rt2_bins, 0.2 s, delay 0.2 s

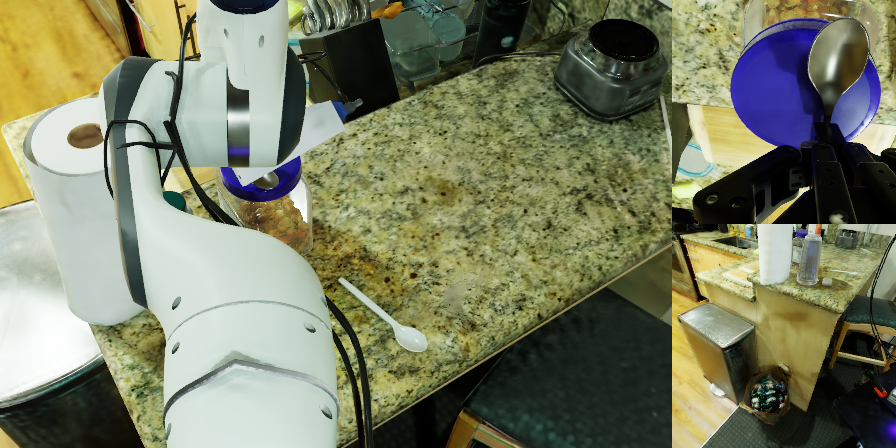R 821 82 199, 37 11 -92, -51 86 -10, 5. Camera 173 2 839, 62 -5 -78, -5 -100 2

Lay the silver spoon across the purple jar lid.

0 128 128 128 128 128 128 255
